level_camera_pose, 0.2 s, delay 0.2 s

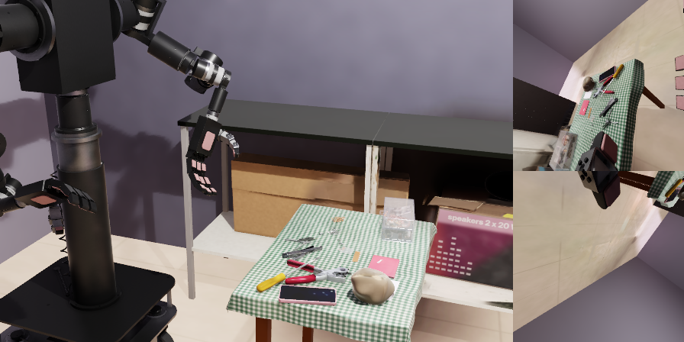R -627 786 1625, 86 51 3, 28 -42 -87, 117, tips -37 84 167, 70 211 227, 65 238 202, 64 257 170. L -95 671 1944, 48 84 23, 24 -39 89, 117, tips -34 -91 164, 54 -218 212, 51 -245 187, 46 -262 153. Base. Camera 945, 0 34 94, 100 0 0
R343697656586551503528458413117t500500500i500500500m500500500r500500500 L476668736548584523524461589117t500500500i500500500m500500500r500500500 B500500500

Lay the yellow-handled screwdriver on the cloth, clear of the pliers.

R343701656586551503528458413117i499500500 L476672736549584524525460588117r501500500
